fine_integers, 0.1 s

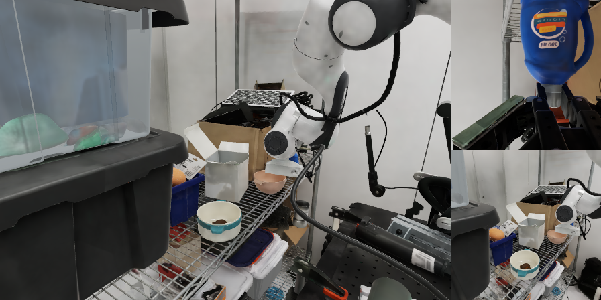R 627 -386 132, 27 -91 -32, 96 29 -1, 20. Camera 185 579 453, 60 -74 -30, -78 -63 0
62720,-38625,13185,11780,16097,-8636,2015

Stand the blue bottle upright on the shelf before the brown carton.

62334,-38511,11890,12059,16374,-8369,3920
